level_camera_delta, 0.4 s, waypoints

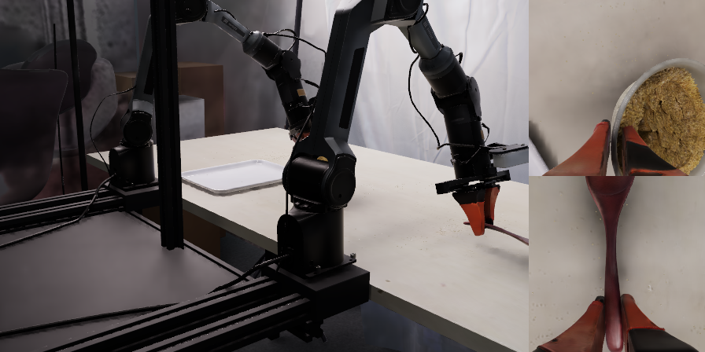R 370 335 958, 18 94 -30, -85 0 -53, 13. L 111 304 1317, 30 90 -32, 24 -40 -89, 6. Camera 377, 0 26 97, 100 0 0

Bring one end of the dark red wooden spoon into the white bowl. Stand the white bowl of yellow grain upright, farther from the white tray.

R500499500500500500487 L519500467500502500494
